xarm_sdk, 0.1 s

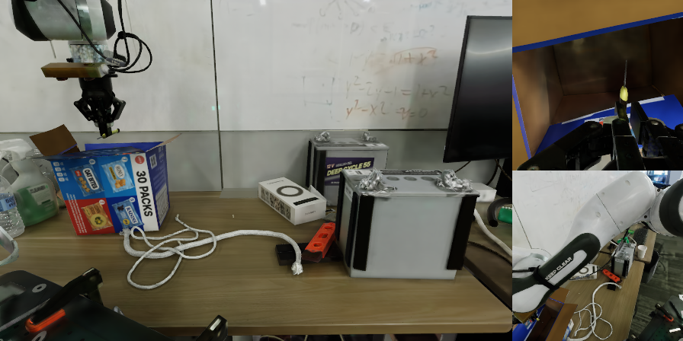R 497 454 283, 2 3 -100, -40 92 2, 12. Camera 11 -261 424, 84 43 -33, 45 -89 -2
arm.set_servo_cartesian([497.2, 454.3, 283.4, 179.1, 1.8, -156.7])
arm.set_gripper_position(115)

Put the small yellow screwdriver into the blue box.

arm.set_servo_cartesian([488.1, 446.7, 256.4, 179.9, 0.0, -161.4])
arm.set_gripper_position(0)
